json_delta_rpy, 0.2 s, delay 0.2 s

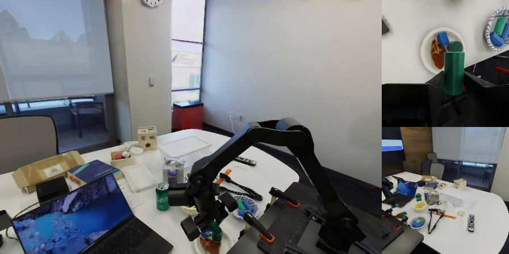R 292 165 138, 0 -34 -94, -26 -91 33, 25. Camera 19 559 664, 67 -66 -34, -69 -72 4

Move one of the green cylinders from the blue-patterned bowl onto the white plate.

{"arm": {"position": {"x": -0.2, "y": -0.7, "z": -10.1}, "rotation": {"roll": -0.1, "pitch": 0.2, "yaw": 0.3}, "grip": 0.13}}
